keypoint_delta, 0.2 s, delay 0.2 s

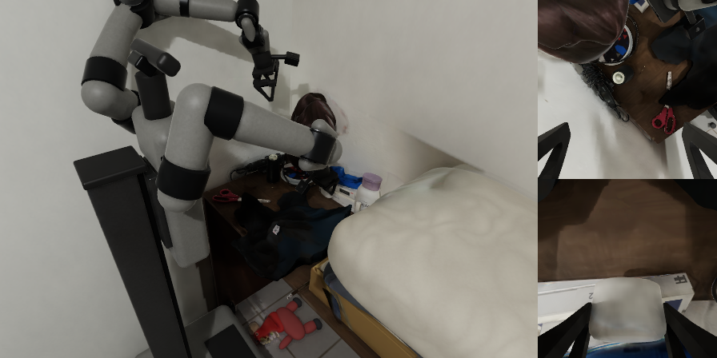R 216 701 963, 33 92 22, -54 -1 84, 53. L 9 349 1018, 26 95 16, -12 19 -97, 89. Camera 763, 0 56 83, 100 0 0

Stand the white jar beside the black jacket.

R497492481487499463528505468
